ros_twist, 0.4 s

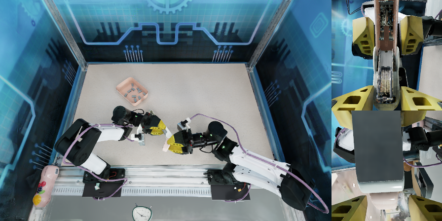R 78 -15 241, -18 98 -1, -14 -4 -99, 42. L 153 13 235, -37 -93 6, -9 -3 -100, 27. Camera -169 -1 944, 50 1 -86, 1 -100 0

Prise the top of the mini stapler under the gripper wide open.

right_twist: {linear: {x: 0.018, y: -0.085, z: 0.004}, angular: {x: 0.03, y: -0.04, z: -0.02}}
right_gripper: {position: 0.042}
left_twist: {linear: {x: 0.069, y: -0.011, z: -0.022}, angular: {x: 0.12, y: 0.18, z: 0.15}}
left_gripper: {position: 0.000}
